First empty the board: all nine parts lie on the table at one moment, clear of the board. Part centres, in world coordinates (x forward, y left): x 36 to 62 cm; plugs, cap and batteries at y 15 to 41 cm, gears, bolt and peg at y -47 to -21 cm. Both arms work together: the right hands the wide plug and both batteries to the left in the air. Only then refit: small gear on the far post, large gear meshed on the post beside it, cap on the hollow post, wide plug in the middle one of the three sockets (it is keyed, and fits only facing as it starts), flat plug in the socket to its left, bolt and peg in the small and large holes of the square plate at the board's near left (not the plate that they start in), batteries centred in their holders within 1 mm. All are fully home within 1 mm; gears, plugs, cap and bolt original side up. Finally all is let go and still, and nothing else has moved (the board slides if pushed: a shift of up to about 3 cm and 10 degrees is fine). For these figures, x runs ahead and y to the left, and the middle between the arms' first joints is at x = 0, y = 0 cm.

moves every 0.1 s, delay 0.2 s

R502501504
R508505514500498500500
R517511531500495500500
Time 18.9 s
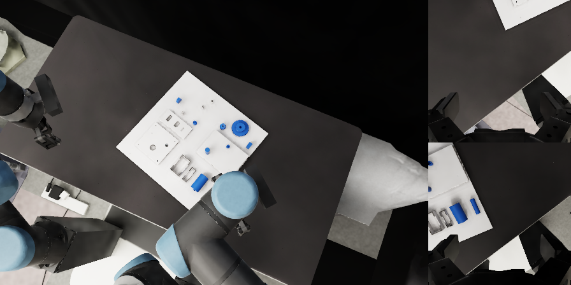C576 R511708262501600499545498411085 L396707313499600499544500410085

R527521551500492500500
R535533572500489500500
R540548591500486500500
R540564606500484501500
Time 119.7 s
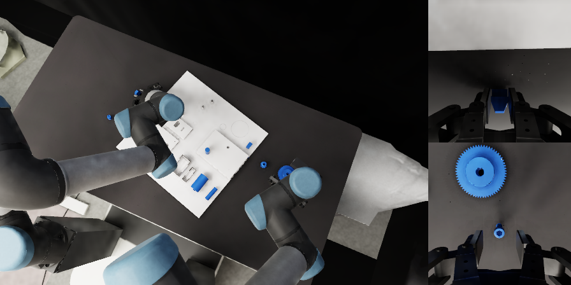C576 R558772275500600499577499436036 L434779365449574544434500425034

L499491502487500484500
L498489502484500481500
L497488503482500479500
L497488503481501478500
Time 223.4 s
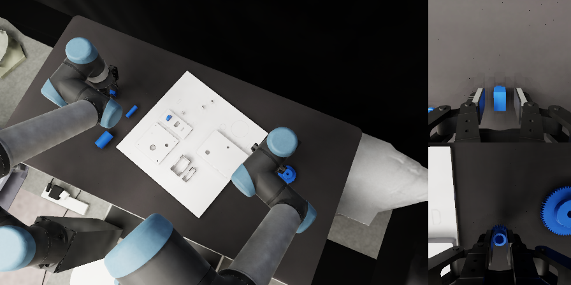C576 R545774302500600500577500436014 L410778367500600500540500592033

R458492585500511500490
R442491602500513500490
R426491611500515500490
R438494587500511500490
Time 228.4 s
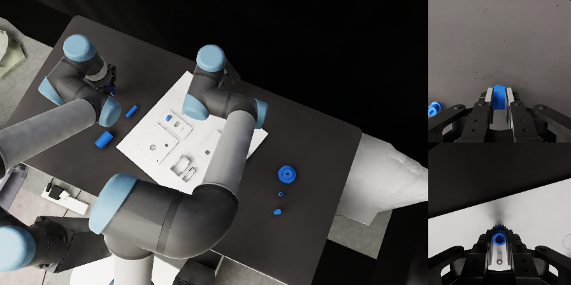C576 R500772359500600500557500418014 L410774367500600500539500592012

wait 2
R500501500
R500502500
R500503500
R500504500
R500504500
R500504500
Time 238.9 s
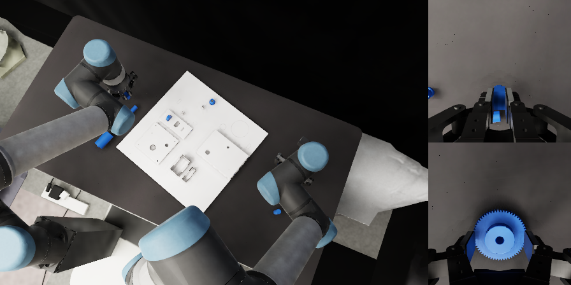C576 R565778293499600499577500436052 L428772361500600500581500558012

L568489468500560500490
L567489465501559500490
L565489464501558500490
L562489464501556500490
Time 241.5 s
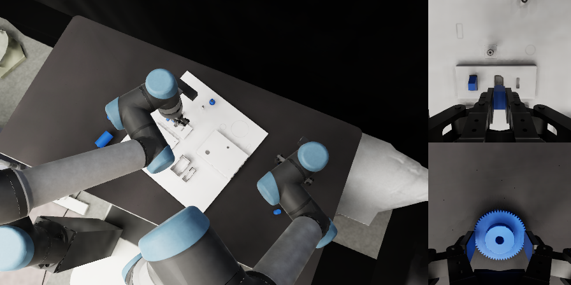C576 R565778293500600500577500436052 L469766337501600500577499436012

L499517500
R500501499500500500460 L499517500
R499501499500500500469 L498517499
R499500499500500500470 L498517499
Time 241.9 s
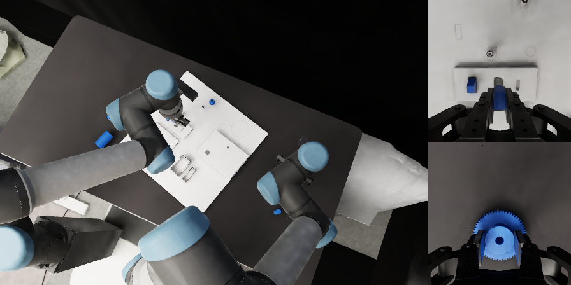C576 R565778293500600500577500436031 L469768337501600500577499436012

R499500499500500500470 L498516499
L498514499
L498512499
L498511499
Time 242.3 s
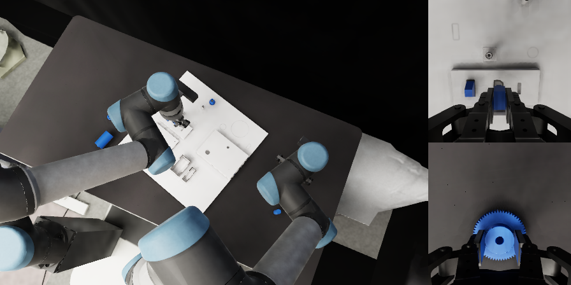C576 R565778293500600500577500436031 L469771337501600500577499436012

L498509499
L498508499
R499499499 L498507499
R499498499 L498506499
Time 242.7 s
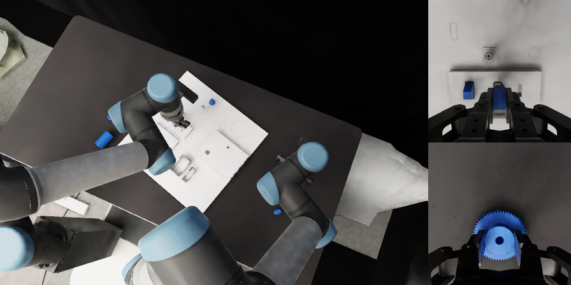C576 R565778293500600500577500436031 L469772337501600500577499436012

R499497499 L498506499
R499496499 L498506499
R500495499 L498505499
R500495500 L499504500
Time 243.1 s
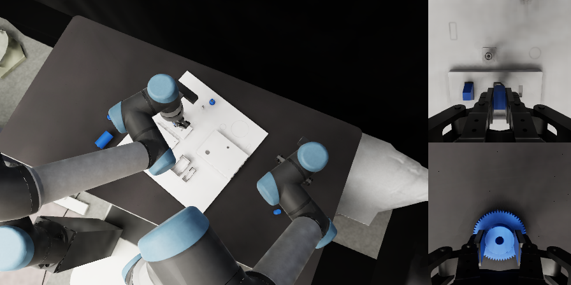C576 R565778293500600500577500436031 L469773337501600500577499436012

R500495500 L499503500
R501495500
R501494500
R501495500
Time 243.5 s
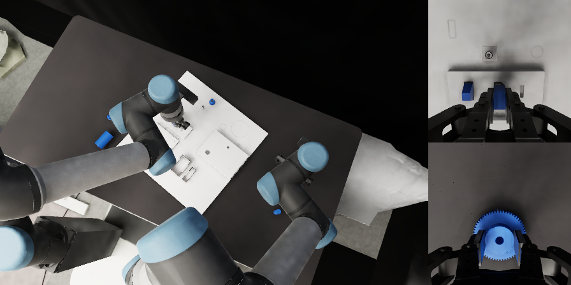C576 R564777293500600500577500436031 L469774337501600500577499436012

R501494501 L500501500
R502494501
R502494501
R502494501
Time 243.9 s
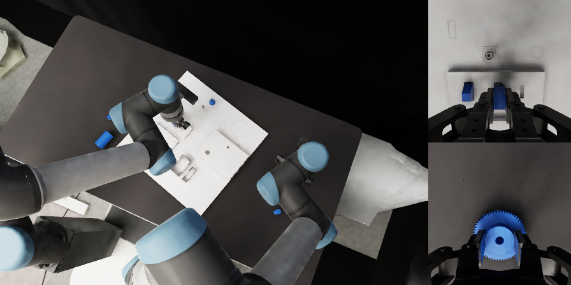C576 R564777293499600499577500436031 L469775337501600500577499436012

R502494501
R502494501
R502494501 L500501500
R502493501
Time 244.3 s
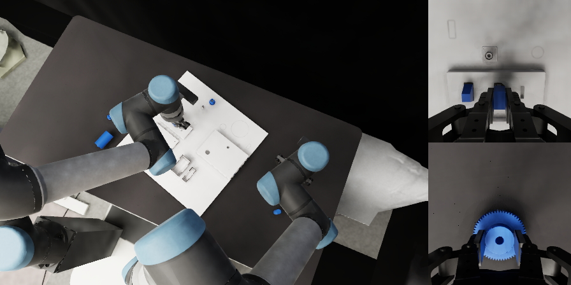C576 R564776293499600499577500436031 L469775337500600500577499436012

R502494501
R502495501
R502496501
R502496501
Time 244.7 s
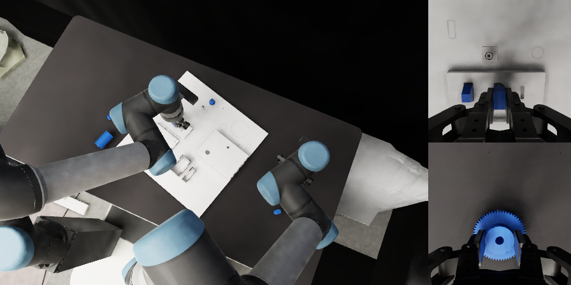C576 R564775293499600499577500436031 L469775337500600500577499436012

R502497501
R501498501
hold
hold
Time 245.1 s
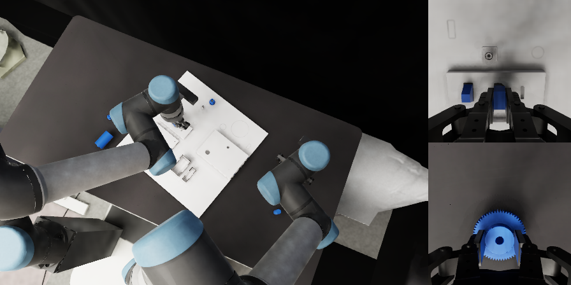C576 R565774293500600500577500436031 L469775337500600500577499436012

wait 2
L500501500
L500502500
L500502500
L500503500
L500503500
L500504500
L500503500
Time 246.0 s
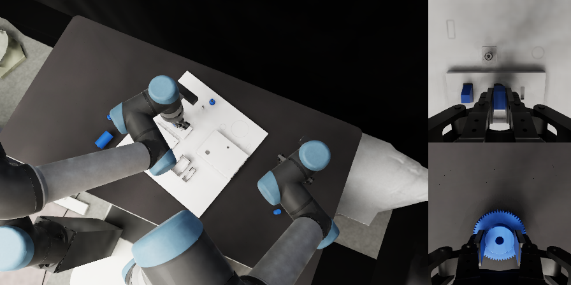C576 R565774293500600500577500436031 L469775337501600500577499436012

L500503500
L500503500
L500503500
hold
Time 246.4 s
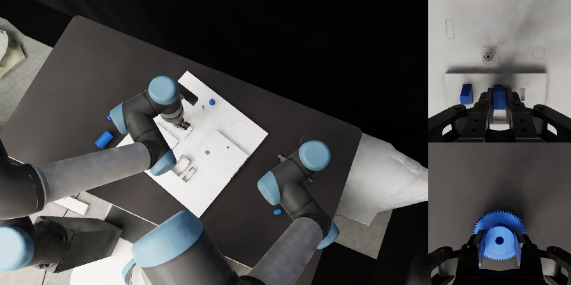C576 R565774293500600500577500436031 L469776337501600499577499436012

hold
hold
hold
L500500500501500500514
L500500500501500500509
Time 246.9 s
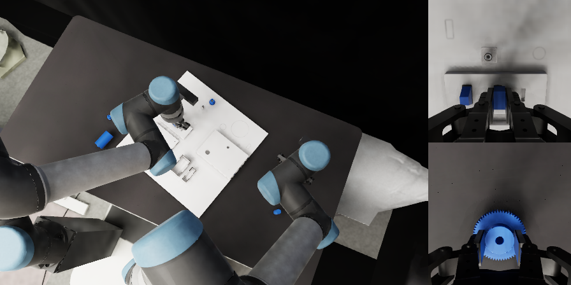C576 R565774293500600500577500436031 L469777337501600499577499436012

L500500500501500500509
L500500500501500500509
L500494500501500500508
L500488500
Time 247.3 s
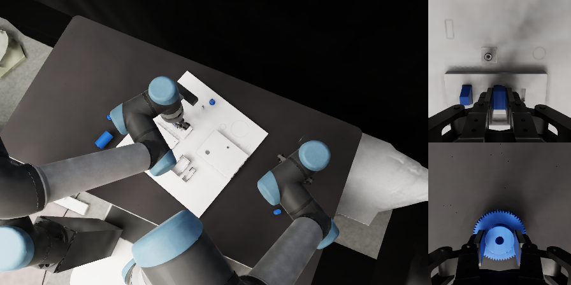C576 R565774293500600500577500436031 L469777337501600500577499436023

L501482500
L501483500
L502485501
L502487501
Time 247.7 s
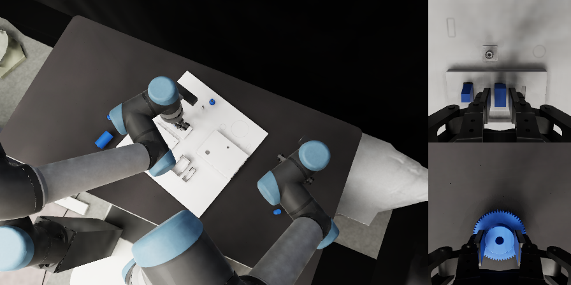C576 R565774293500600500577500436031 L469775337500600500577500436021

L502489501
L502490501501500500512
L502491502501500500512
L502492502501500500512
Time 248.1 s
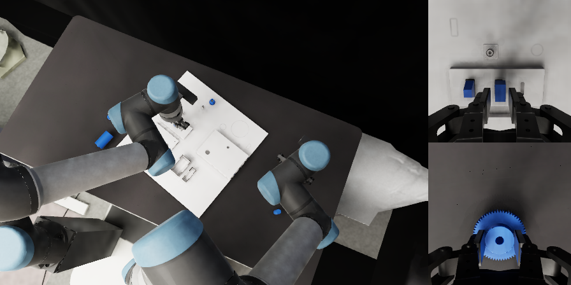C576 R565774293500600500577500436031 L468773337500600500577500436021

L502493502500500499512
L503494501500500499506
L503494501
L502495501
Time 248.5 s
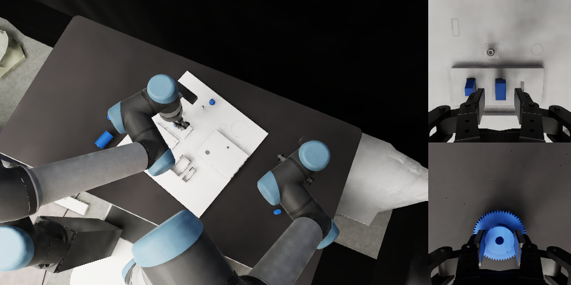C576 R565774293500600500577500436031 L469772337500600500577500436033

L501496501
L501498501
hold
hold
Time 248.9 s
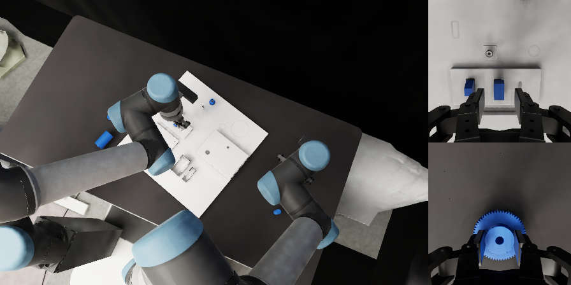C576 R565774293500600500577500436031 L469771337501600500577499436033

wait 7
L481501506
L435502520
L377502530
L385501527
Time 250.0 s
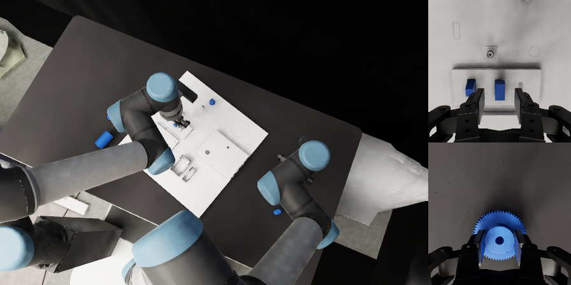C576 R565774293500600500577500436031 L467771338501600500577499436033

L350502522
L385501512
L372503504
L388503497
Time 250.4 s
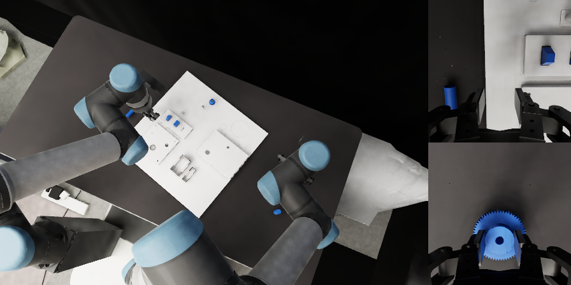C576 R565774293500600500577500436031 L436772345501600500577499436033

L416502496
L445501495
L470500496
L485499498
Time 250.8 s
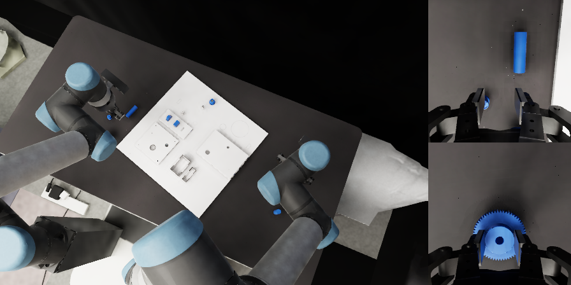C576 R565774293500600500577500436031 L412773345501600500577499436033

L493499499
L497499500
hold
hold
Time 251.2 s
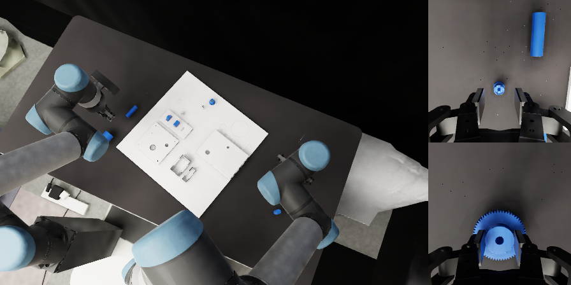C576 R565774293500600500577500436031 L408773344501600500577499436033

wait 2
L501507500
L501520500
L501527500
L501525499
L501519499
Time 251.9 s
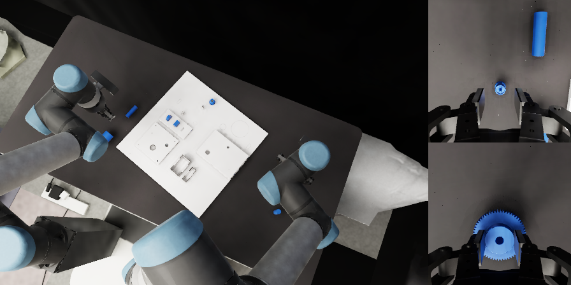C576 R565774293500600500577500436031 L408775345501600500577499436033

L500512499
L500507499
L500505499
L501503499
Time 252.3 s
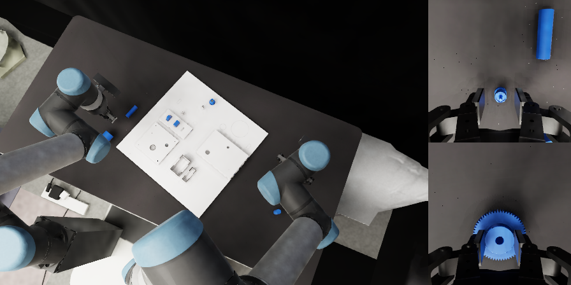C576 R565774293500600500577500436031 L408778345501600500577499436033

L501502499
hold
hold
hold
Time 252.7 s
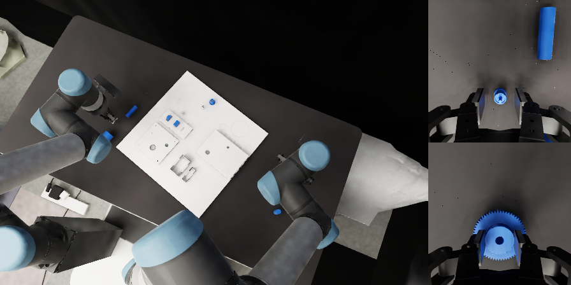C576 R565774293500600500577500436031 L408779344501600500577499436033

hold
R496499508
R482497531
R459494563
R428491598
R435493586
R407491604
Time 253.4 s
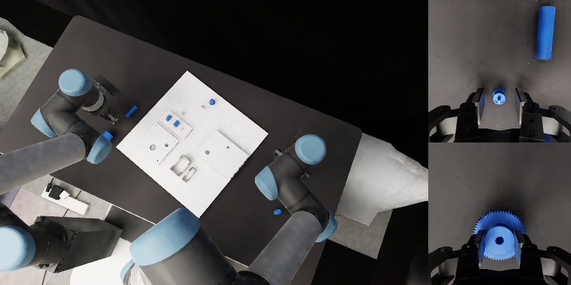C576 R559773302500600500577500436031 L408780344501600500577499436033

R426494577
R397492591
R418494568
R391493578
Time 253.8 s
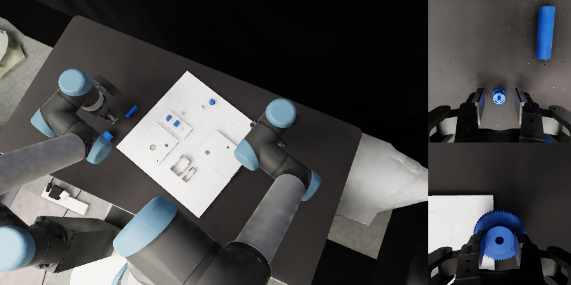C576 R540771324500600500577500436031 L408779344501600500577499436033

R414495558
R394494562
R389494557
R399495548
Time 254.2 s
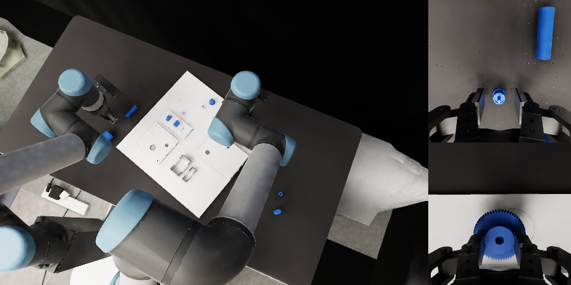C576 R517769341500600500577500436031 L408779344501600500577499436033

R424497534
R451498520
R473500510
R487500505
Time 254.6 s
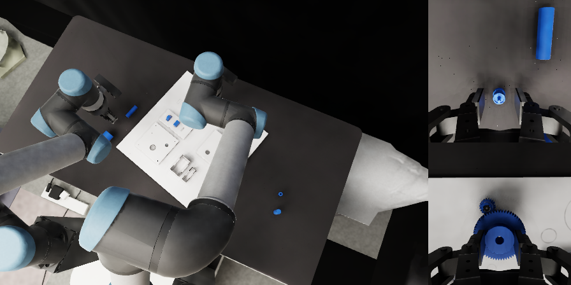C576 R495768352500600500577500436031 L408779344501600500577499436033

R494501502
R497501501
hold
hold
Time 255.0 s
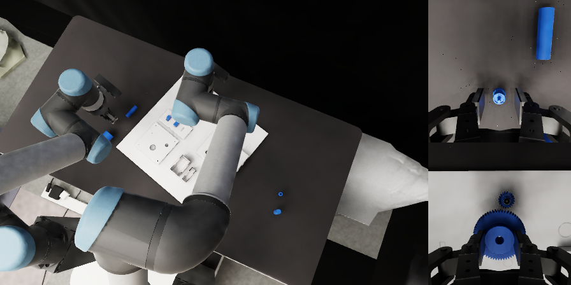C576 R492768353500600500577500436031 L408779344501600500577499436033

hold
hold
hold
R501503500500501500490 L500500500500500501467
R501506500500503500490 L500500500500500501467
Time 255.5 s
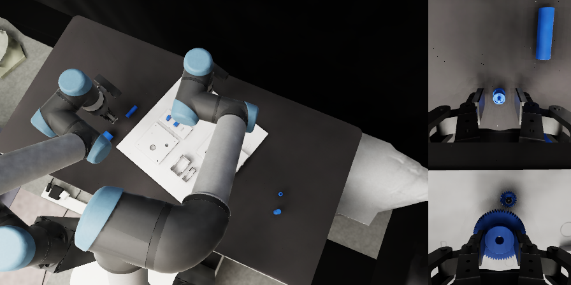C576 R492768353500600500577500436031 L408779344501600500577499436033

R501508500500504501490 L500500500500501501467
R501509500499505501490
R501509499499504501490 L500501500500501500476
R501508499 L500501500500500500488
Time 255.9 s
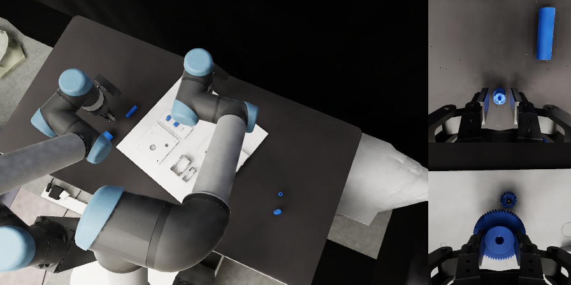C576 R492769353499600500575500434031 L408779345500600500577500436012

R501506499 L500501500500500500488
R501504500 L500501500500500500488
R501503500 L500499499
R502503500 L500498499
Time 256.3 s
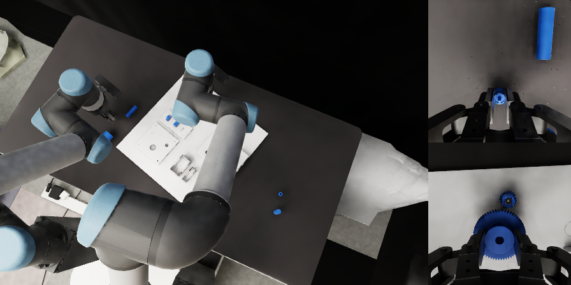C576 R492771353499600499574500433031 L408779345500600500577500436012

R502502500 L500497499
R502502500 L500496499
R501502500 L500494500
R501502500 L500494500
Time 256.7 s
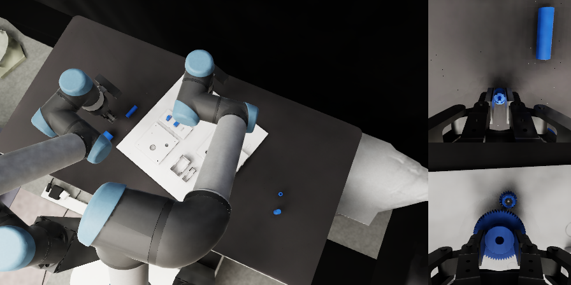C576 R492772353499600499574500433031 L408779344500600500577500436012

L500494500
L500494500
L500495500
L500495501
